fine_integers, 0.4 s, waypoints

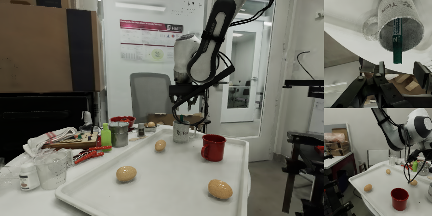R 614 -316 166, 14 -44 -89, 95 31 -1, 48. Camera 349 492 326, 42 -89 -18, -90 -43 1
61393,-31561,16574,15997,22176,-3962,4824

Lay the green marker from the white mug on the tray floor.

63066,-33977,13198,16323,21769,-3996,4846
